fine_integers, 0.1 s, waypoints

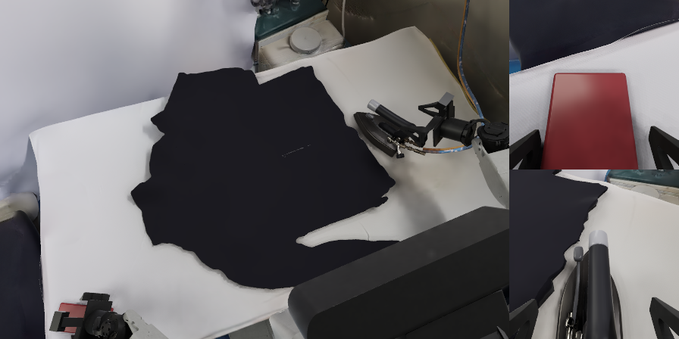R 472 -511 151, 78 38 -51, 44 -90 1, 89. L 308 564 14, 37 70 -61, 89 -45 1, 88. Camera 174 107 992, 35 -14 -93, -36 -93 0
47196,-51083,15071,-24833,-5856,-14254,8926,30802,56418,1414,-21057,-13032,-10441,8775

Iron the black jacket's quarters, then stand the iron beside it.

47200,-51081,15077,-24884,-5790,-14248,8926,30679,56532,2012,-21014,-12978,-10406,8982
